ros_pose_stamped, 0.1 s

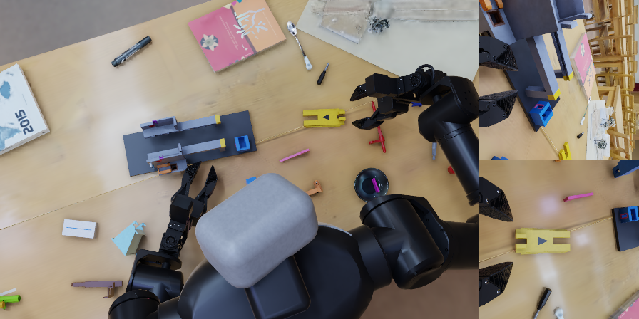R 315 -384 60, 15 47 -87, 95 -32 -1, 58. L 316 38 42, 69 -59 -42, -65 -76 0, 28. Camera 96 24 1403, 15 -6 -99, -35 -94 0
right_pose: {position: {x: 0.3155, y: -0.3836, z: 0.0597}, orientation: {x: -0.784, y: -0.565, z: -0.207, w: 0.153}}
right_gripper: {position: 0.0577}
left_pose: {position: {x: 0.3159, y: 0.0381, z: 0.0422}, orientation: {x: 0.790, y: -0.290, z: 0.508, w: 0.186}}
left_gripper: {position: 0.0278}

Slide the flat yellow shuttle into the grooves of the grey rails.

right_pose: {position: {x: 0.3162, y: -0.3798, z: 0.0526}, orientation: {x: -0.784, y: -0.564, z: -0.207, w: 0.153}}
right_gripper: {position: 0.0423}
left_pose: {position: {x: 0.3157, y: 0.0380, z: 0.0422}, orientation: {x: 0.790, y: -0.290, z: 0.507, w: 0.186}}
left_gripper: {position: 0.0301}
